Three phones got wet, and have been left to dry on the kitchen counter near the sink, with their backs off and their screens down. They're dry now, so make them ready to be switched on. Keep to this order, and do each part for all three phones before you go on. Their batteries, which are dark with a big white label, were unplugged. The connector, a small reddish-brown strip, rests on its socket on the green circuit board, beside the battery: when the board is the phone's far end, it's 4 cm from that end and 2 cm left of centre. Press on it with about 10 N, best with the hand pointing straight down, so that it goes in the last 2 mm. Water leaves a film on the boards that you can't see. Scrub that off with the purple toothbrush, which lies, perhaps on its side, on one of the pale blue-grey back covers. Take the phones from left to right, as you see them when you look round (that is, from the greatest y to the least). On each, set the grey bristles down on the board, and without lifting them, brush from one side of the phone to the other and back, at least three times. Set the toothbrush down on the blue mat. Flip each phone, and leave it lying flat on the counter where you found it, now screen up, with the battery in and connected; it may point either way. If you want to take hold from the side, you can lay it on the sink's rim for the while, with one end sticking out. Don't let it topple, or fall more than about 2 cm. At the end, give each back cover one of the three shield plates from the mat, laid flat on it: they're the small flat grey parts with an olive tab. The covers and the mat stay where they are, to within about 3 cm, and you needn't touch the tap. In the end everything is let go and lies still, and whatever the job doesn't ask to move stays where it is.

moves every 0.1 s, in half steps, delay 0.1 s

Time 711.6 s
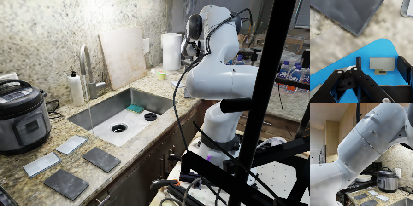C527 R574639583499600498457502590060e560525476

R502514516
R502514516
R501514513
R501510509
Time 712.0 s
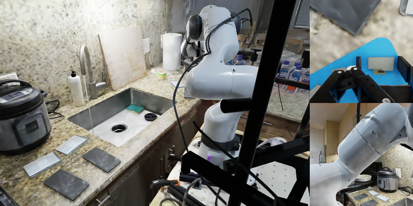C527 R575640584500600499457501590060e560526476

R501506507
R499500506
R499500506
R500500504
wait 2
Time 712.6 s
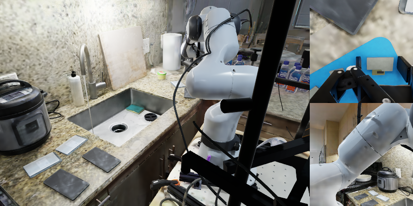C527 R575641585500600500458500591060e560527476

hold
hold
hold
hold
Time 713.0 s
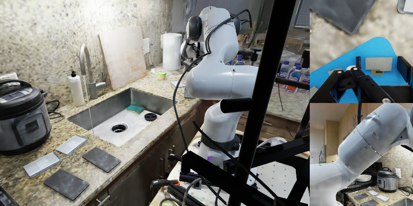C527 R575641586500600500458500591060e560527477

hold
R501498498498500499490
R501498498498500499490
R501498498498498499486
R500502496498500499494
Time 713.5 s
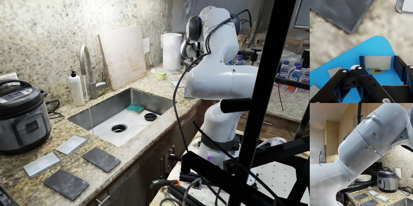C527 R575640586500600500458500591050e560527477

R502502496498500499488
R502502496500500500493
R502502496500500500483
R502504496500500500485
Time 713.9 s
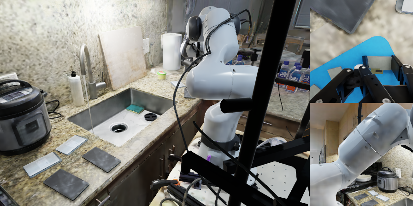C527 R575640586500600500457500590041e560527477

R502494496500500500485
R502484496500500500485
R487460499
R473436502500502500490
R445434507500506500490
R422438510498510499490
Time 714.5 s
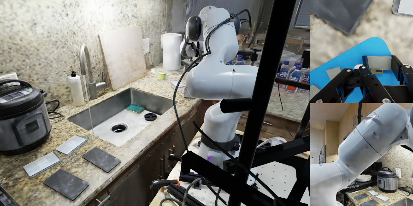C527 R573638587500600501458500591041e559527476

R415452510498510499490
R412466513498510499490
R417474512498510499490
R427478514498510499490
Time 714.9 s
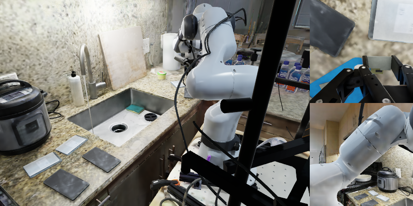C527 R559633589500600500462500593041e554526476

R451482514500508500490
R461486516500508500490
R470488515500506500490
R472488514500506500490
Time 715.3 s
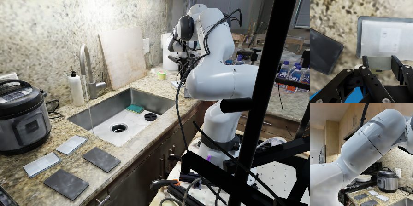C527 R549632590500600500466500594041e550527476

R472486514
R476486511500504500490
R478486510
R481486509498504499490
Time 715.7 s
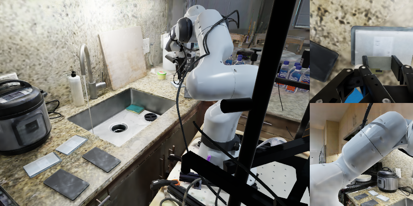C527 R545632591500600500467500595041e549528477

R483486510
R485486511
R487488510500504500490
R494488508
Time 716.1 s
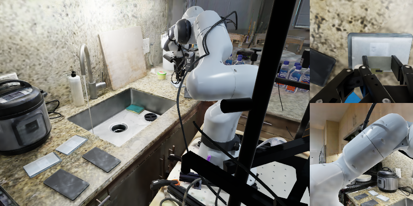C527 R542631592500600500469500595041e547530477

R499488506
R502488505
R503486503
R503486503
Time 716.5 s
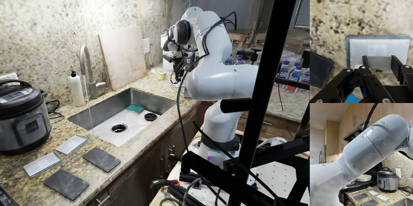C527 R541631592501600500469500595041e547531478

R501488503
R501492503
hold
hold
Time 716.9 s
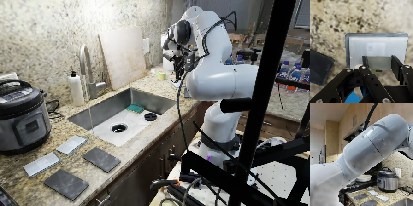C527 R541630593501600500470500595041e547531478

hold
hold
R499516502
R498528504499498502490
R499532506
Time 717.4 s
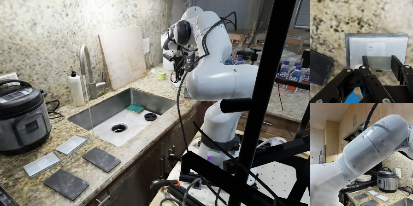C527 R541630593501600499470501595041e547531478

R499532508
R501528509
R500518511
R501514509
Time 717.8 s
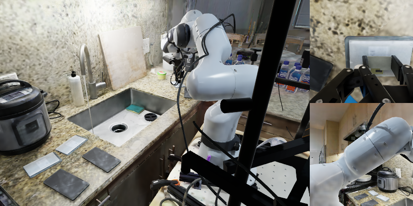C527 R541635592501600498470502595041e547534479

R501512509
R501512507
R501514507
R501514507
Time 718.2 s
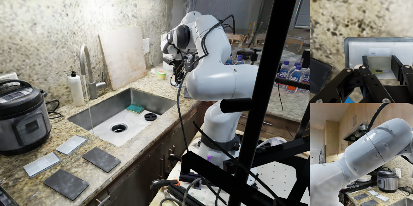C527 R541637592501600498470503595041e547535479

R501514507506498502490
R501510509506498502490
R501508509506498502490
R501504507
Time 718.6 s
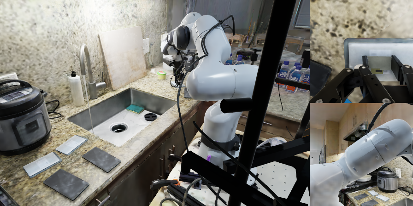C527 R541638592501600498470503595041e547536479

R501502507
R501502507
R501502507
R501502503
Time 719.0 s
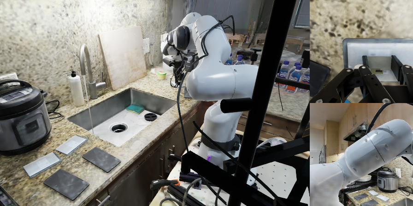C527 R541638593501600499470502595041e547536479

R500504500
R499502497
R498500495
R498498495
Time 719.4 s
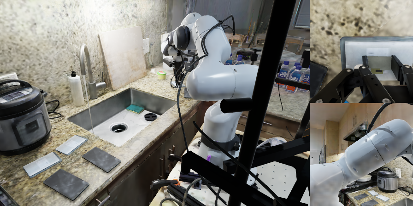C527 R542639594500600500470500595041e547536479

R498498495
R498498495
R498498495
R498498495
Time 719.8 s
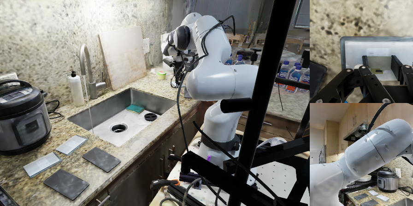C527 R541639594500600500469500595041e547536479

R498498495
R500498496
hold
hold
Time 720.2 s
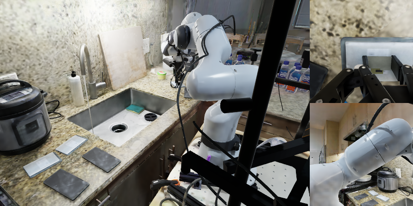C527 R541639593499600500469500595041e547536479

hold
hold
hold
R501498503501500498515
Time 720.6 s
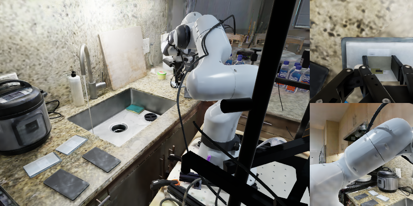C527 R541639593499600500469500595041e547535479

R501498503501500498515
R501498503501500498515
R501498503501500498507
hold
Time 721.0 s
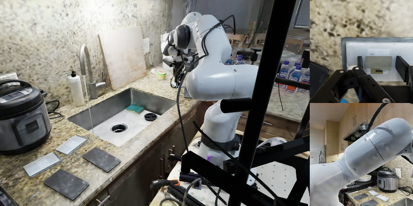C527 R541639593499600500469500595056e547535479

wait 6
R513468495499496497500
R524436490499490497500
R549436477498480499500
R572448459497472501500
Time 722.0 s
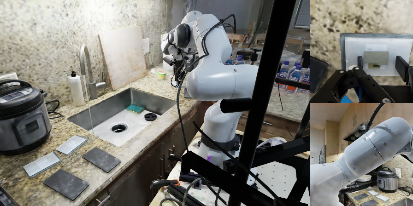C527 R542635594500600501467499594056e548533478

R581470447495470502500
R590488441495468502500
R590498442497466501500
R583502444497464501500
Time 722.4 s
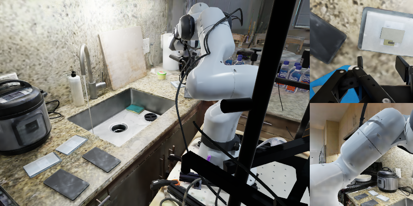C527 R555630589501600500454500589056e552525476

R578500444499462502500
R577498446498462504500
R575494447498462504500
R576494448498462504500
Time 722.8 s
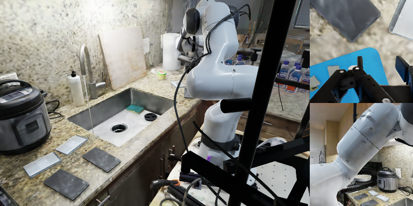C527 R568630583502600500439501580056e557519473

R578492448500462504500
R577494452500462504500
R579494453500462504500
R578494455501462503500
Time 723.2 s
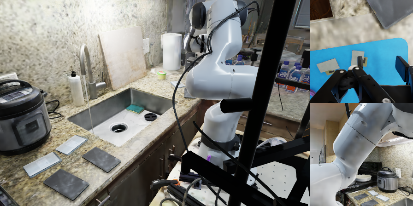C527 R581630576501600499426501567056e563514470

R573494457501464503500
R549494466501472503500
R540494473501476503500
R533494479501480503500
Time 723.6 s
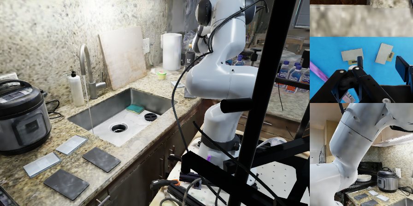C527 R593630571501600499417501555056e567511467

R529496482501480503500
R529496484501482503500
R525496487501486503500
R522496490502488501500
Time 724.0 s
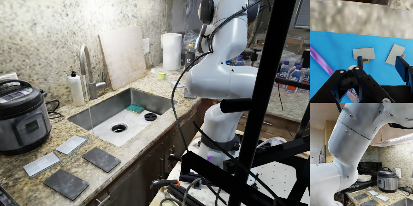C527 R597630568501600499412501548056e570510466

R519496491502488501500
R517496492504488502500
R517496492503490503500
R517496492501490503500
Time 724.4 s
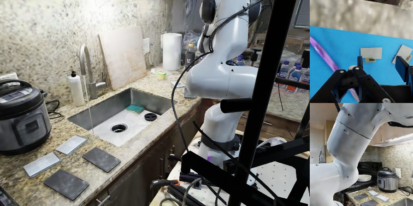C527 R600630566501600499410501544056e571509465

R513494495501494503500
R507496499
R502496501
R497496501
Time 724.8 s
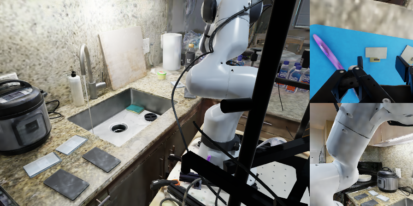C527 R602630566501600499409501542056e572509464

R499496502
R500496500
R503496499
R503496499
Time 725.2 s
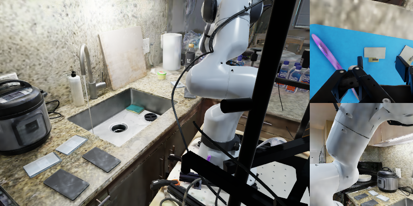C527 R602629566500600499409501542056e572509464

hold
hold
hold
hold
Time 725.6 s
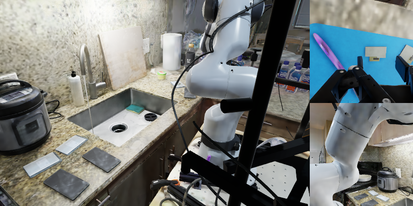C527 R602629566500600500409500541056e573509464

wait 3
R502516501
R499532502
R501532503
R500540504
R501542509
R502542512
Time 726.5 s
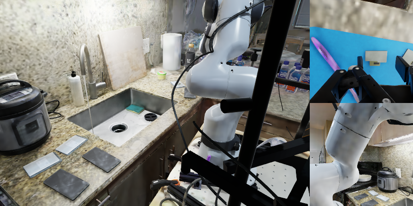C527 R602632564500600499409500541056e573509464

R502538512
R502534512501502498500
R502530512
R500528511
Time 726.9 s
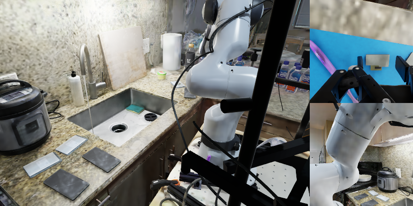C527 R602636564500600499409500541056e573511465

R501526509
R501526509
R501526509
R501526509
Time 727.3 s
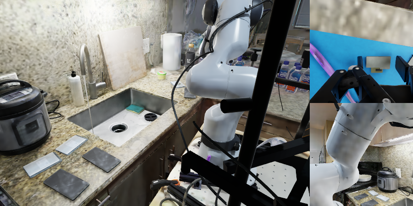C527 R602637564500600499409500541056e573511466

R501524509
R501520509
R500516511
R500514511
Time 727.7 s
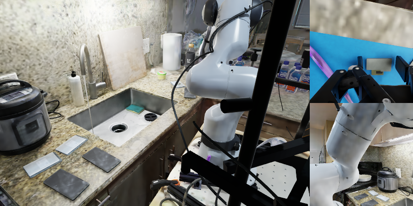C527 R602639564500600499409500541056e574512466

R500514511
R500514511
R500514511
R501510509
R502506510
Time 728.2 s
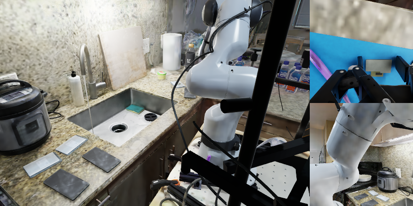C527 R601640564500600500409500541056e573513467

R505500509
R506500507
R505500504
hold
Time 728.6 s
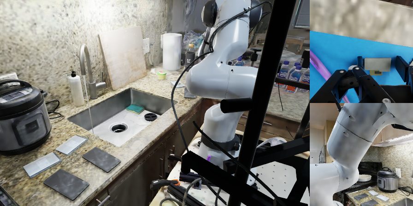C527 R601640565500600500409500542056e573513467

hold
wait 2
R502500496
R502500496499500502494
R502500496499500502494
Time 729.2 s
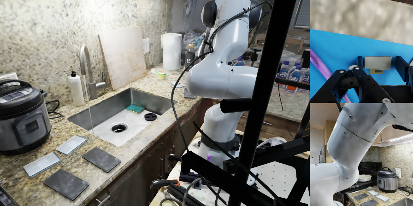C527 R601640566501600500409500542056e573514467

R502500496499500502489
R503502493499500502494
R503502493499500502488
R503502493499500502493
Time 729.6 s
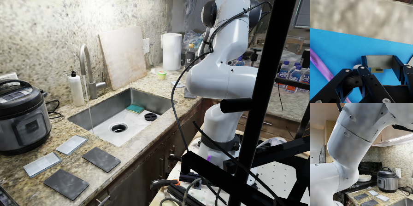C527 R601640566500600500409500542043e573514467

R503502493499500502484
R504502491499500502485
R504492491499500502485
R504482491499500502485
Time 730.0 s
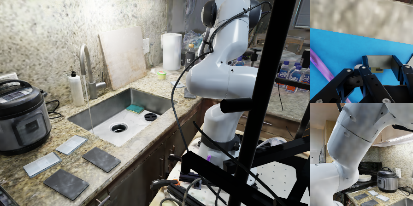C527 R601640566500600500409500542041e573514467

R480464481499494502490
R455448472499486502490
R427448462499476502490
R401450452500470500490
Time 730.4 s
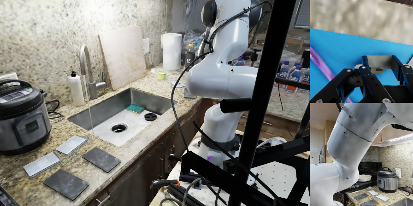C527 R600639565500600500409500541041e573512467

R391458445500466500490
R388464442502466501490
R392468441504464500490
R401470443504466500490
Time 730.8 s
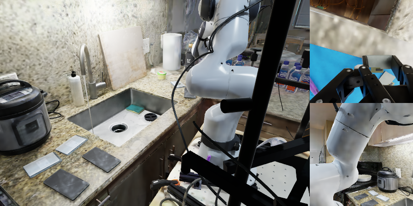C527 R587636560500600498404500528041e568507463

R402470443504464500490
R400470444506464501490
R403470448506464501490
R402468445507466499490
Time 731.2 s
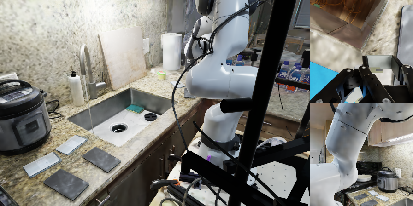C527 R574635554499600497401500514041e565502459

R403464446507468499490
R409462448507470499490
R432464460507476499490
R429442457507484499490
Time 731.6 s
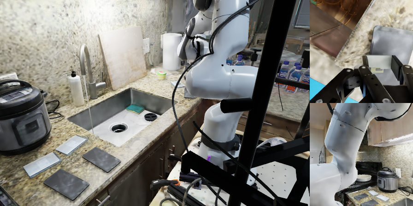C527 R561634548500600497400500501041e561497455

R419422455506488501490
R432428460506492501490
R449440466504496500490
R472460469
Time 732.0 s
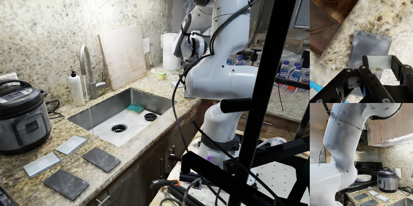C527 R552627546500600499400500495041e558493451

R485474474
R490482478
R488484482
R489482485
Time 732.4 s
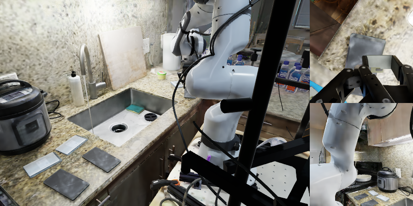C527 R551625544500600499400500495041e557491448

R489484491
R492488494
R494496498
hold
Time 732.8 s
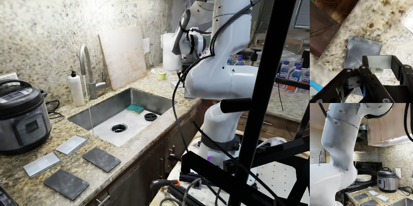C527 R550623542501600499400500495041e557490445

R498506504
R499506506
R499504506
R501504507
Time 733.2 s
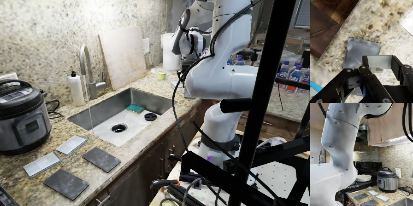C527 R549623541500600499400500495041e557489445

R501504507
R501504507
R501504507
R501504507
R501504507
R501504507
R501502507
R502500505
R500500504
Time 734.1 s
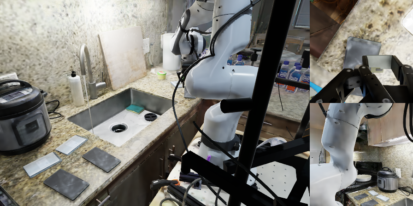C527 R549623542500600499400500495041e557490445

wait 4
R494500498500498500490e496498498
R471500496500494500490e490498498
R436502492500488500490e479500498
R389504485500482500490e464500498
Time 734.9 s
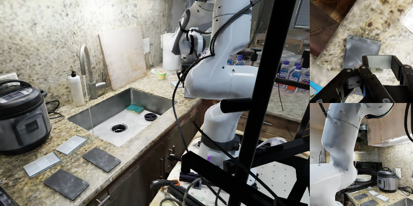C527 R548623542500600500400500494041e556490446

R343504475500474500490e447500497
R306506461500470500490e433500493
R280508446500468500490e425500488
R264508426501464498490e416500482
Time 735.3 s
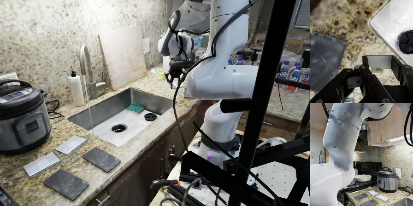C527 R526624539499600499402499480041e549490445

R255510402501462498490e411502473
R251510379501460498490e408502465
R252510353503458499490e408500455
R331508391503472499490e435500464
